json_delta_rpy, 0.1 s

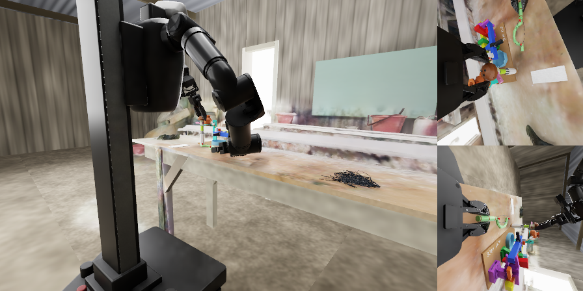R 305 -96 22, 36 89 -26, 93 -37 1, 16. L 467 139 168, 39 -15 -91, 40 92 2, 54. Camera -577 -840 258, 76 62 -18, 63 -77 0

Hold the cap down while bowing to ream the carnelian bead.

{"right": {"grip": 0.00}, "left": {"position": {"x": -0.6, "y": 0.3, "z": -2.8}, "grip": 0.42}}
